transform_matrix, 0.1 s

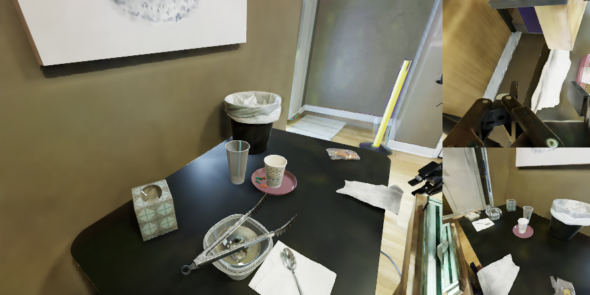R 114 -358 36, 58 61 -54, 38 38 84, 60. Camera 224 569 568, 59 -65 -47, -75 -66 -4
matrix: -0.716 0.383 0.584 0.114 0.698 0.379 0.607 -0.358 0.010 0.842 -0.539 0.036; gripper: 0.060

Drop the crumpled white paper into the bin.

matrix: -0.709 0.377 0.597 0.118 0.706 0.377 0.600 -0.359 0.001 0.846 -0.533 0.040
